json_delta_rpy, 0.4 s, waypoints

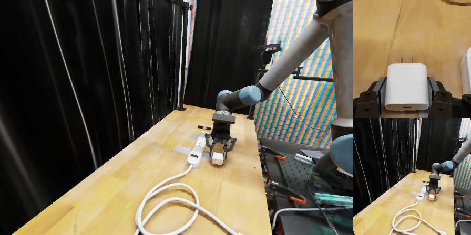R 425 55 38, -8 70 -71, 99 10 0, 39. Camera 411 588 423, 33 -85 -40, -92 -38 4

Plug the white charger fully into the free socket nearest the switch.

{"arm": {"position": {"x": 5.2, "y": -4.8, "z": 17.3}, "rotation": {"roll": 0.1, "pitch": -7.2, "yaw": 7.0}, "grip": 0.00}}
